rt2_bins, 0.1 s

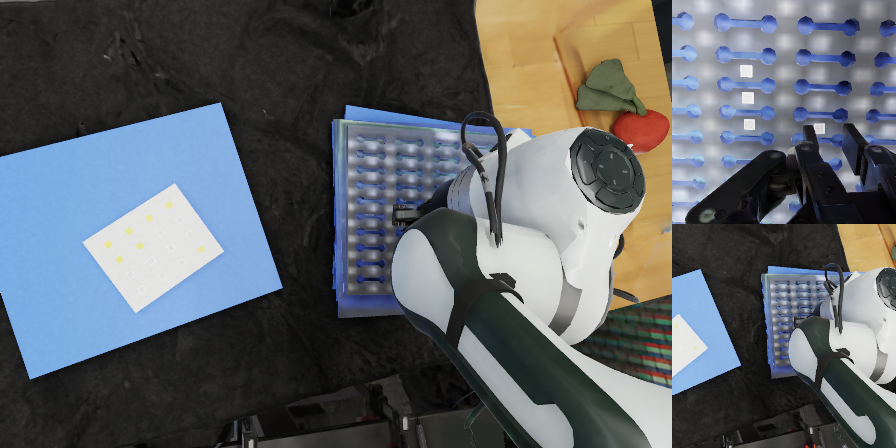R 523 -48 71, -1 1 -100, -12 99 1, 21. Camera 448 238 720, 10 -25 -96, 5 -96 26

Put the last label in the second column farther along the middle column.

0 126 128 129 128 128 128 190
